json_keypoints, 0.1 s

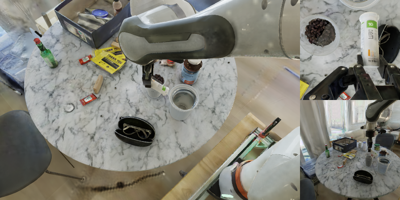R 457 41 229, -12 11 -99, -69 70 16, 29. Camera 163 288 844, 34 -29 -89, -65 -76 0
{"arm": {"points": [471.9, 28.3, 346.9, 474.2, 24.2, 224.5, 440.2, 58.6, 232.6]}}

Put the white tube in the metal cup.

{"arm": {"points": [413.4, -12.9, 380.1, 428.3, 11.4, 263.1, 412.1, 23.5, 265.3]}}
